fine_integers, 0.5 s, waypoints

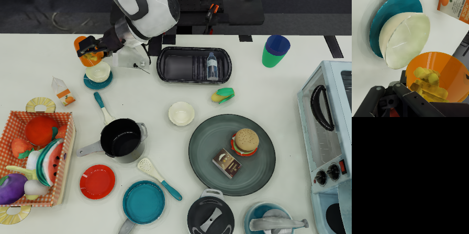R 407 -329 86, -4 -81 -59, 44 -55 71, 76. Camera 972 -54 749, -45 0 -89, 1 100 0
40738,-32948,8621,21657,4805,-3044,7581

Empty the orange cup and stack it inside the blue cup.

39657,-33776,8823,23027,3089,-1820,3581
